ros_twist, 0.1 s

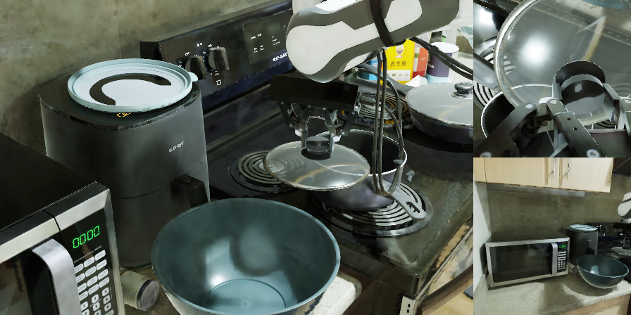R 612 -317 172, 4 -19 -98, 98 22 0, 44. Camera 242 533 648, 47 -74 -48, -84 -54 0

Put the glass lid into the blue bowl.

twist: {linear: {x: 0.015, y: 0.142, z: -0.003}, angular: {x: 0.00, y: 0.00, z: 0.00}}
gripper: {position: 0.004}
